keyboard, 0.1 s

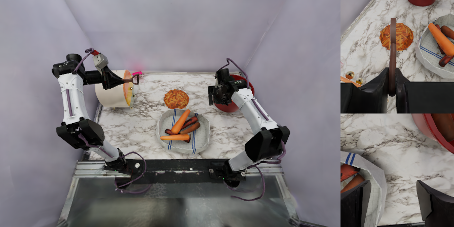R 277 665 452, 7 88 48, 100 -9 2, 68. L -239 502 472, 87 26 41, 42 1 -91, 10. Camera 853, 0 87 49, 100 0 0

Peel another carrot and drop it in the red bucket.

R> a21 f3 s9 e2 L> x10
